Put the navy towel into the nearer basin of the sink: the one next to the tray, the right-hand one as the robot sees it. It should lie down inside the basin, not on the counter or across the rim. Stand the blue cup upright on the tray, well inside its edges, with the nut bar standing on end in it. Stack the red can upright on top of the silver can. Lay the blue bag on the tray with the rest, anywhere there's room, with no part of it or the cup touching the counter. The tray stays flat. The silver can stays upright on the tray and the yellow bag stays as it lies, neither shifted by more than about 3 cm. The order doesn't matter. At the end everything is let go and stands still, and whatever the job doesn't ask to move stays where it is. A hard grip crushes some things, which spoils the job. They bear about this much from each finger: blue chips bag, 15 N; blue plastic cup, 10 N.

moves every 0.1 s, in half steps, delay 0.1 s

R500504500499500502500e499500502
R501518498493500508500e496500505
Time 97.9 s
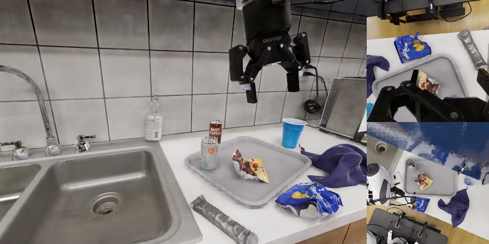C519 R545521337524597493405521475086e600414255

R503538500488502516500e494500510
R507560504482504527500e490500515
R514578512480508538500e486500522
R523588520481512544500e485500527
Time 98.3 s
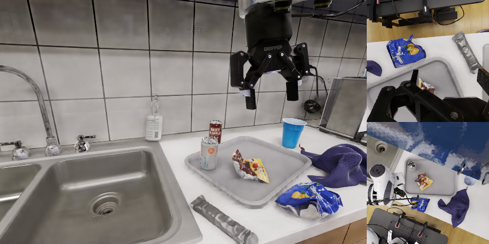C519 R544527337516598487404512476086e599414256

R532594527485516551500e485500532
R545596536493522552500e487500536
R563596544502528549500e490500536
R584596546509534545500e494500537
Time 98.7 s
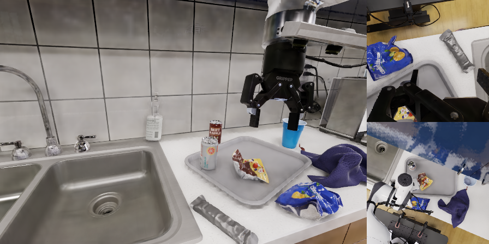C519 R549540341488597478402485485086e597414261

R608594543517538536500e497500537
R627590533520540525500e501502535
R641586521521540515500e503502534
R645578503520540507500e505502531
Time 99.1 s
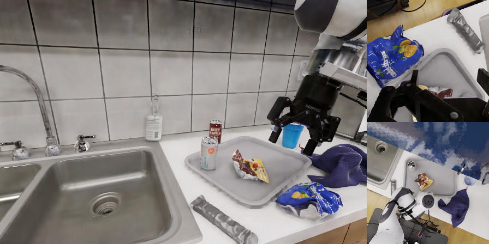C519 R565555347466593489406466504086e597414268

R641570489518536500500e506502526
R626558479515530495500e506502521
R603546475511524491500e505502515
R569530481508516491500e503500508
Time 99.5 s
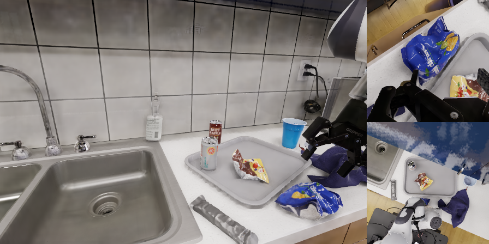C519 R586565346464593504409463519086e599414272

R539514489505508494500e500500503
R518506494504504495500
R511500499
R510500501
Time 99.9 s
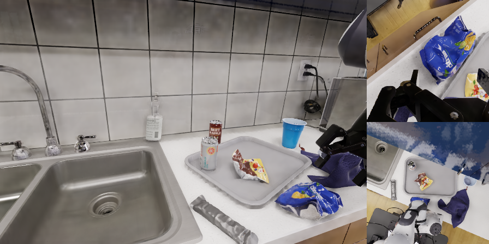C519 R591568344466594507409465524086e599414274

R508500499
R508500499
R507500498
R506498500
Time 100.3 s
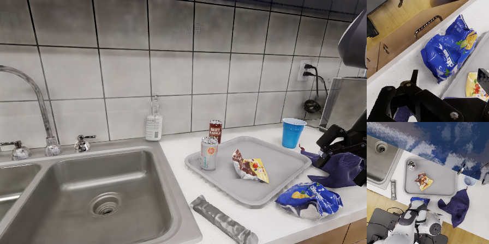C519 R592568344467594508409466524086e599414274

hold
hold
hold
hold
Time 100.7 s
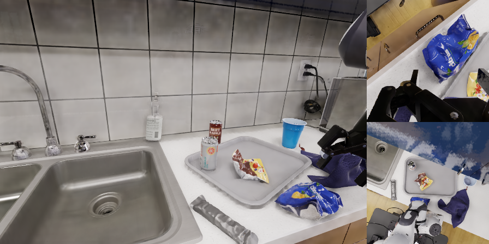C519 R592568344467594508409466524086e599414274

hold
hold
hold
hold
hold
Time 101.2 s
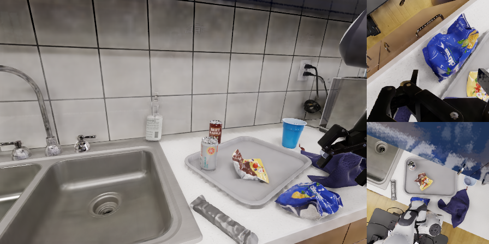C519 R593568344467594509409466523086e599414273

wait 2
R487518502499502502500
R478536505499504502500
R475554505
R475564508
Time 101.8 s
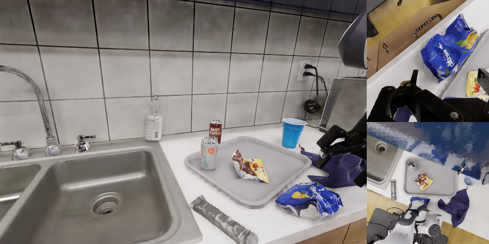C519 R591569344467594510410465525086e599415275

R477564512
R483550514
R484544515
R487538515
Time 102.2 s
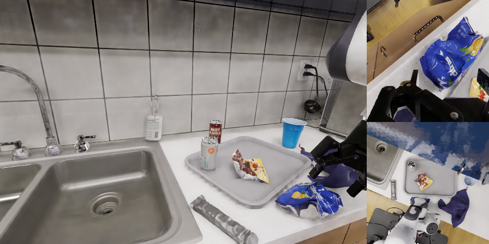C519 R589575344467594510410465525086e600416284

R488536514
R488534514
R488534511
R488534511
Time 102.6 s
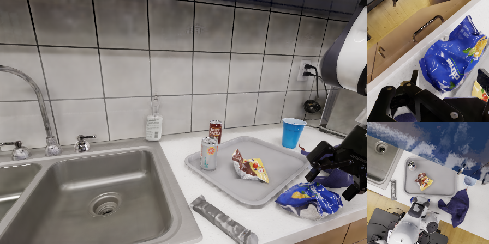C519 R588578344466594510410465525086e602418289

R488534511
R491528511
R495522509
R496518507
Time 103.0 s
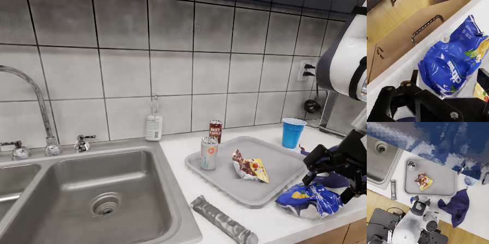C519 R587581345466594509410465525086e602419293

R496516507
R498514509
R498514509
R498512506
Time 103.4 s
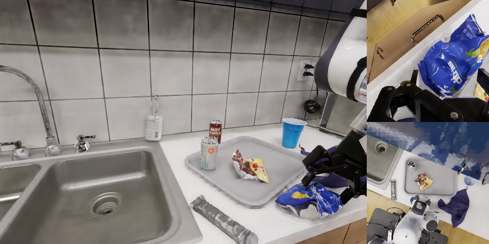C519 R586581345466594509410465525086e603420295

R499510504
R500506503
hold
hold
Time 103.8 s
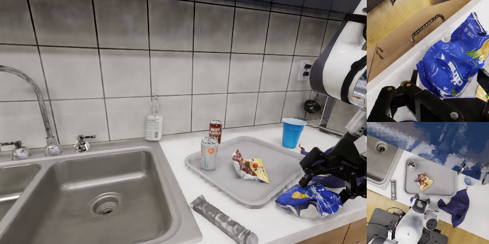C519 R586583346467594509409466525086e603421297

hold
hold
hold
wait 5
R501496498502500501489
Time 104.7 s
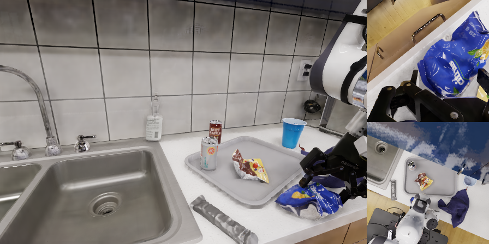C519 R586583346467594509409466525086e603421297

R501496498502500501489
R501498498502500501491
R500498497
hold
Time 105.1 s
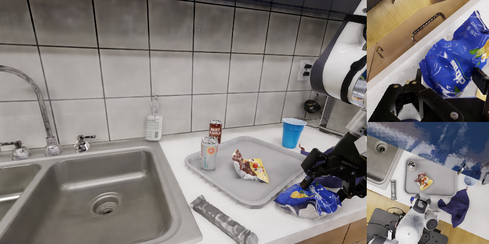C519 R586583346467594509409466525076e603421297

hold
hold
hold
hold
hold
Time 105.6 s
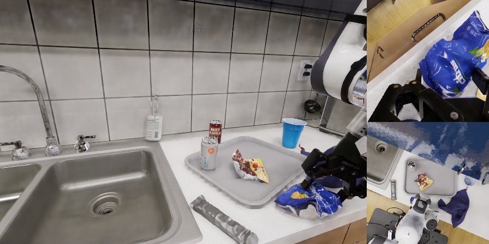C519 R586583346467594509409466525076e603421296

R500474497
R503448497
R503406497
R501372498
R503392497
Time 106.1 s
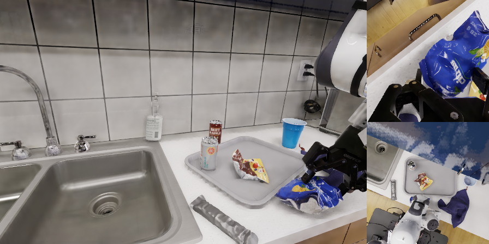C519 R586577347465593508410464524076e601418289

R508426491501506496500
R510466485500506494500
R507492485495504496500
R502502491494502498500
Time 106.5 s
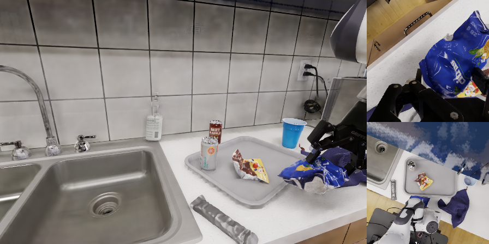C519 R586565347466593511410464524076e597414271

R500504497494502498500
hold
R500502503
R499502504
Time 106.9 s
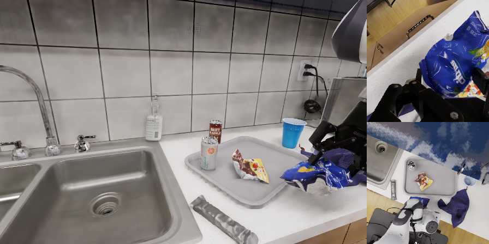C519 R586565345467594509410465525076e597414270

R499502504
R499502504
R500502506
R500502506
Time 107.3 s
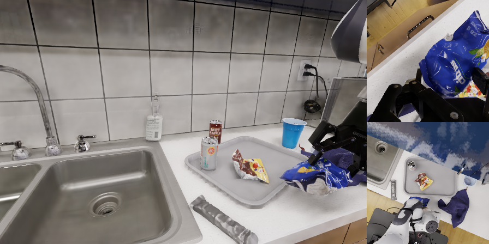C519 R586565345467594509410466526076e597414270

R500502506
hold
hold
hold
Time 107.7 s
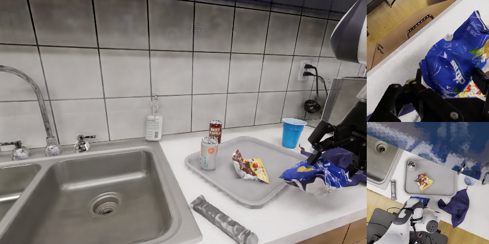C519 R586565346467594509410465526076e597414270

hold
hold
hold
R499490523501498498500
R496482544501496498500
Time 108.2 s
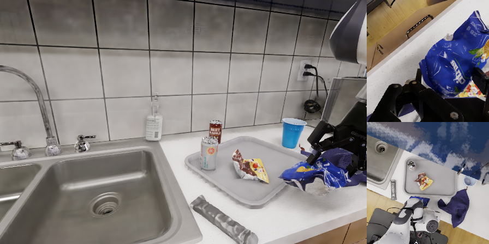C519 R586565346467594509410465526076e597414271

R492476570500496500500
R486476583499496502500
R483478591497496503500
R480486594497496503500
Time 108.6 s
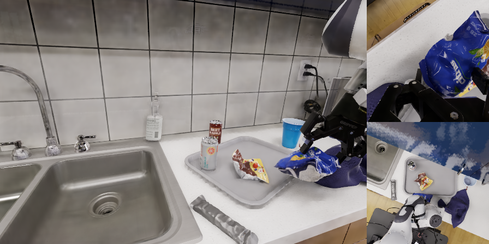C519 R586561356468594509408467522076e598414274

R480492596496496505500
R479498595496496505500
R483502569496498505500
R483506569496498505500
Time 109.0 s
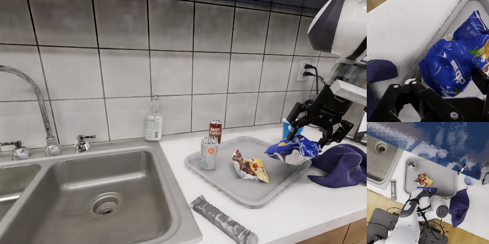C519 R585559370468594509407467519076e601416282

R483506575496496505500
R482506588496496505500
R485506566496496505500
R487508570495498503500
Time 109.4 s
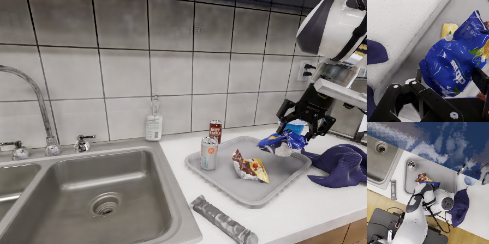C519 R583559381468594509407467516076e604418291

R486508575495496503500
R485506588495496503500
R485506566495498503500
R484508571495496503500
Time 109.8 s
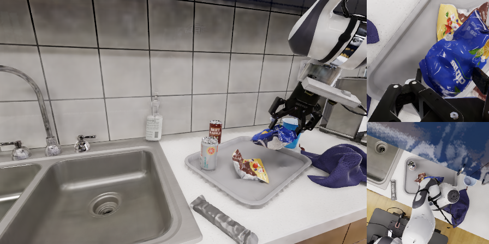C519 R582559393467594508407466514076e607422299

R480508575496496502500
R478506587496494502500
R479506567496496502500
R480514570494496500500
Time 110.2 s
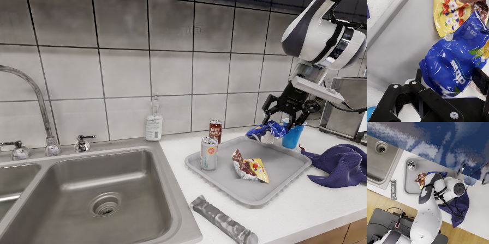C519 R581559404466594507407466512076e609426307

R480520575494496500500
R478524587494494500500
R478544584494494500500
R480562578494494500500
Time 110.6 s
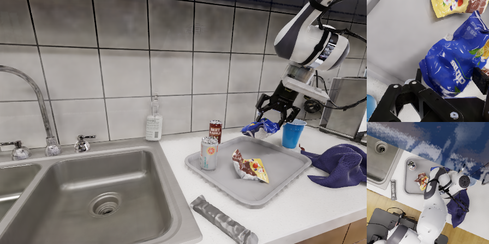C519 R580561415466594506407466510076e610432315

R484556552
R484562534
R485560521
R487556515
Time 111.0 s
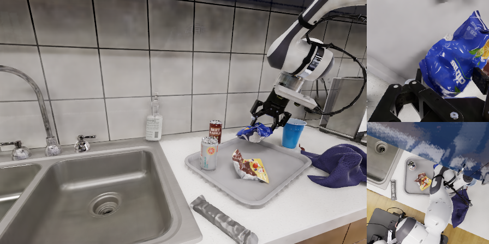C519 R579569423465594504407465509076e611441323

R488542511
R491538508
R490534505
R492532503
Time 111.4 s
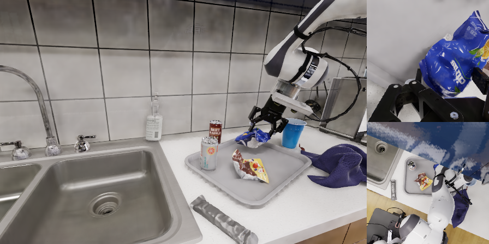C519 R578575424464593503407464509076e611445327

R492530503
R492528503
R492528503
R493528502
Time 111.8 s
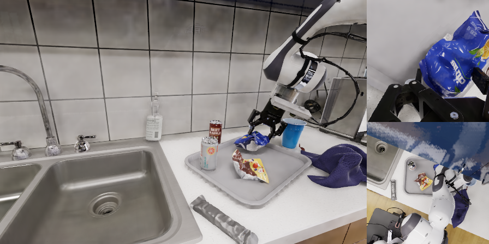C519 R578578424464593502407464510076e612447329

R493526502
R493520502
R493514502
R493510502
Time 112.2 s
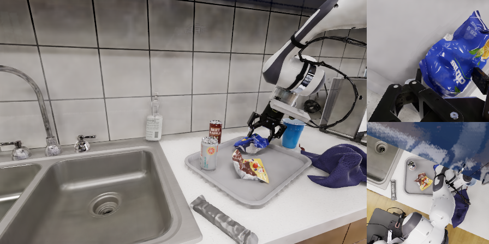C519 R578581424464593502407464511076e612449330

R493508502
R493508499
R496506499
hold
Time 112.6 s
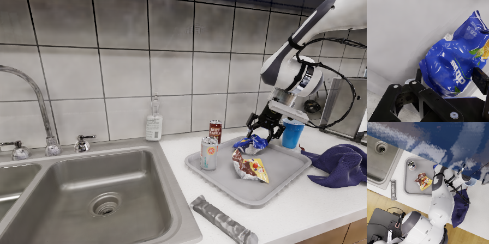C519 R577582425466594503406466509076e610449330

hold
hold
hold
hold
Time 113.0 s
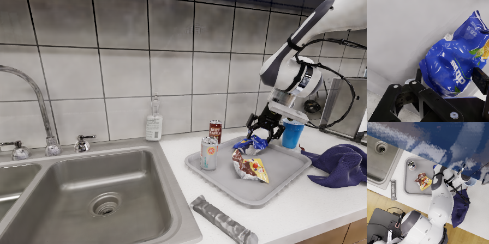C519 R577582425467594503406466508076e610449330

hold
hold
hold
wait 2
R498498499502502501511
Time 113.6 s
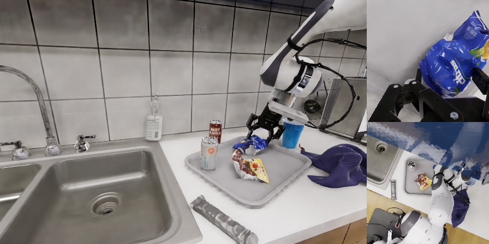C519 R577582425466594503406466509076e610449330

R498498499502500501511
R498498499500500500509
hold
hold
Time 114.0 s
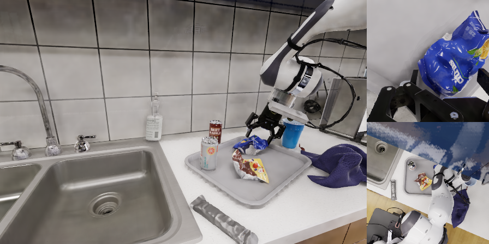C519 R577582425466594503406466509087e610449330

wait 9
R510476498
R518454497
R532424491500504500500
R543400481498506499500
R549396471496522499500
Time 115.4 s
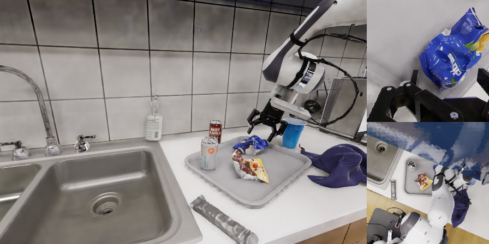C519 R580577426466594505406466509087e610446328

R550402464494536498500
R552416458493546496500
R553426453493550496500
R558436460493552496460
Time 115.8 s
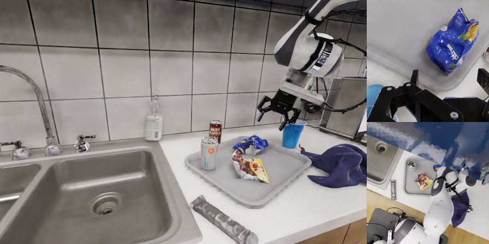C519 R588563423469595509409467525087e611437320

R563442470494554495460
R568452482497556495460
R570462492497556495460
R572474502497554495466
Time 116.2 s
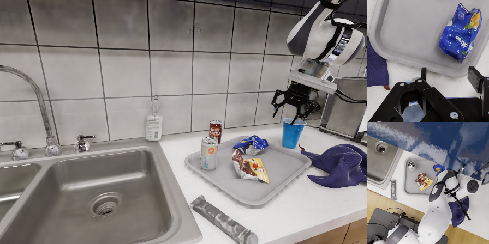C519 R599556419474596513418471549059e610430312

R576482510497554495476
R579488518498554493485
R580492521498552493495
R555494519500538494500
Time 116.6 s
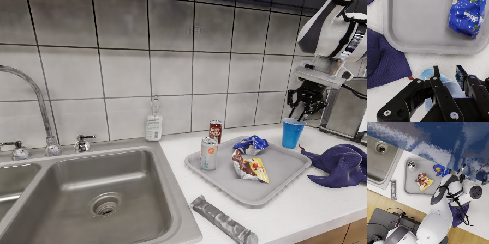C519 R611553420480596517434474570030e610429310

R548494520500534494500
R543494521500530494500
R543496524500528494500
R537496524500524494500
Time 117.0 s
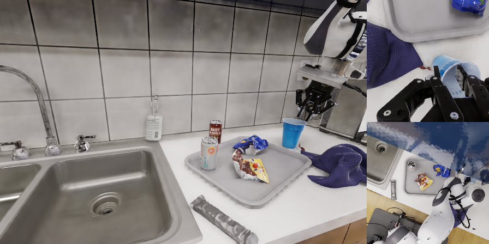C519 R619553421485597519447475581030e611429310

R532502525500520494500
R523506525500516494500
R520512525500514494500
R518514526501512496500
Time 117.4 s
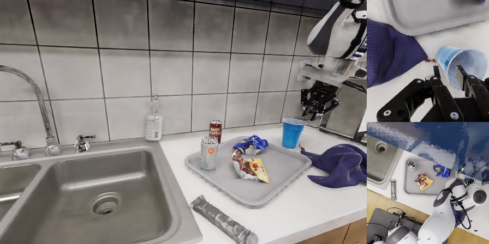C519 R624553421488597520455477586030e611429310

R519516527501510496500
R519516527500510497500
R516514527500508497500
R510510525501506496500
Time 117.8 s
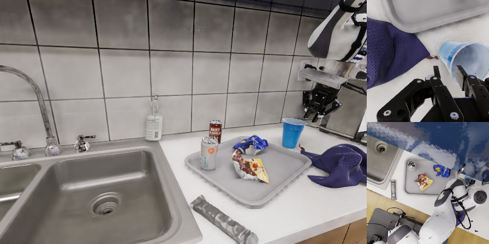C519 R626554421489597520459477588030e611430311

R506506524
R503504524
R503502521
R503502521
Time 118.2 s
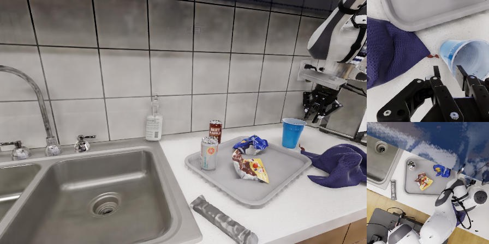C519 R627555422490597520461477589030e611430312

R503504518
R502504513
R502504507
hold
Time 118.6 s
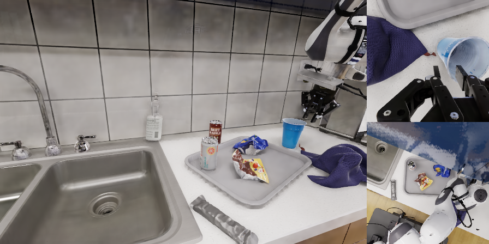C519 R627555424491597521461477589030e610431313

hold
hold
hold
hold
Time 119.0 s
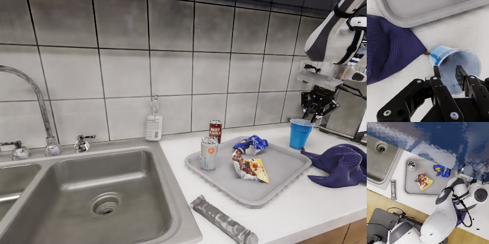C519 R627556425491597521461477589030e610432314

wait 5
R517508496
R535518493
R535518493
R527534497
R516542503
